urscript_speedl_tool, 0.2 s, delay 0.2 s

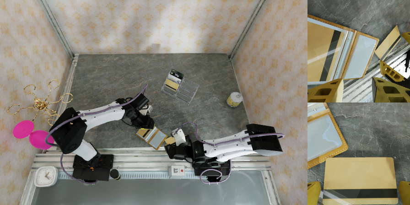R 135 947 292, -29 76 58, 90 1 44, 84. L -4 882 344, 52 85 -13, 82 -53 -19, 27. Camera 960, 2 87 49, 100 -2 0

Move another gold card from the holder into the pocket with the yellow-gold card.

speedl(in_tool([0.000, 0.001, -0.002, 0.00, 0.00, 0.00]), a=5) # right
rq_move(34) # right
speedl(in_tool([0.000, 0.000, 0.000, 0.00, 0.00, 0.00]), a=5) # left
rq_move(178) # left
